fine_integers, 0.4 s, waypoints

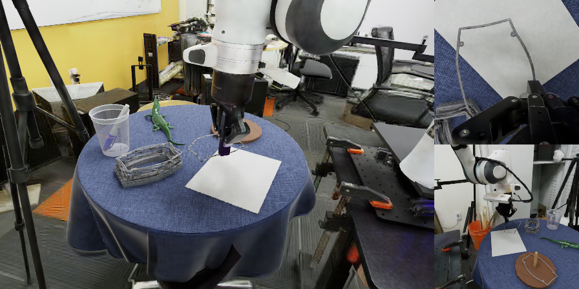R 474 109 96, 3 0 -100, -58 81 -2, 2. Camera 413 556 378, 15 -84 -52, -98 -21 6
47421,10907,9575,-9529,29629,-126,161

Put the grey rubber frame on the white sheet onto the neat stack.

59865,13198,10145,-9493,29947,26,0
